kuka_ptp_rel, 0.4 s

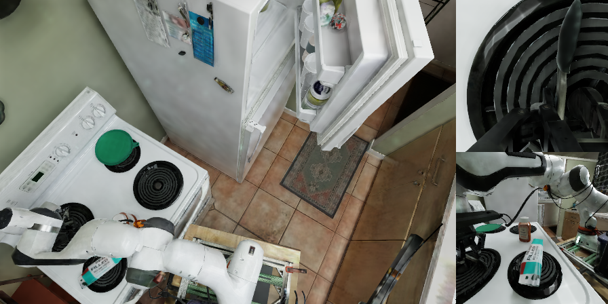R joints 83 57 15 -48 -11 102 54, -17 778 24, -5 -4 -100, -63 77 0, 30. Camera 101 75 1159, 34 8 -94, 23 -97 0

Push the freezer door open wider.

PTP_REL {A1 0.09, A2 -0.01, A3 -0.22, A4 0.01, A5 0.21, A6 0.01, A7 -0.06}
GRIP(30.9)
